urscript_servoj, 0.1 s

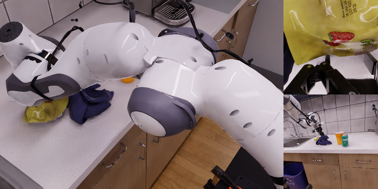R joints 17 53 -16 -70 -4 131 56, 801 33 208, 19 -25 -95, 74 67 -3, 61. Camera 93 427 949, 43 -56 -71, -79 -61 0
servoj([0.2945, 0.9245, -0.2791, -1.2160, -0.0780, 2.2782, 0.9829])
rq_move(78)

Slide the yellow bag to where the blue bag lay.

servoj([0.2597, 0.9287, -0.2173, -1.1918, -0.0413, 2.2620, 0.8920])
rq_move(79)
